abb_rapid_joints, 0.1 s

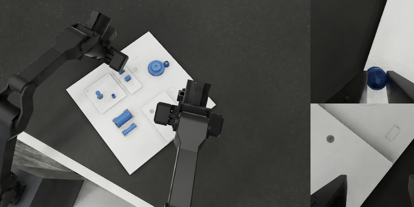R joints 7 101 82 -51 0 0, 399 -201 119, 34 4 -94, 13 -99 0, 39. L joints -12 137 120 -50 0 0, 542 132 52, 37 -8 -93, -22 -98 0, 10. Camera 185 -180 897, 27 11 -96, 34 -94 -1
T_ROB_R: MoveAbsJ [7.0,101.2,81.9,-50.9,0.0,-0.3], vmax, fine, tool0;
T_ROB_R: g_MoveTo 39.5;
T_ROB_L: MoveAbsJ [-12.1,137.2,119.8,-50.4,0.4,0.2], vmax, fine, tool0;
T_ROB_L: g_MoveTo 9.7;

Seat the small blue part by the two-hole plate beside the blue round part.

T_ROB_R: g_MoveTo 39.6;
T_ROB_L: MoveAbsJ [-21.1,139.5,125.5,-54.0,0.3,0.2], vmax, fine, tool0;
T_ROB_L: g_MoveTo 3.2;
